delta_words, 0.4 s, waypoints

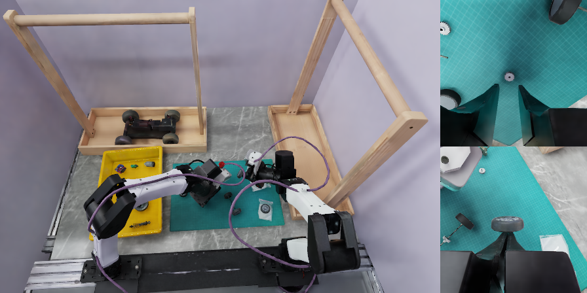R 104 869 461, -80 43 42, 42 -11 90, 1. L -58 936 386, 24 95 22, 68 -1 -73, 25. Camera 972, 1 82 57, 100 -1 0

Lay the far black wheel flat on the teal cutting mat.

R down 1 tipaway 0 close 1 L up 60 away 30 tipnear 4 cw 2 tipright 14 open 40
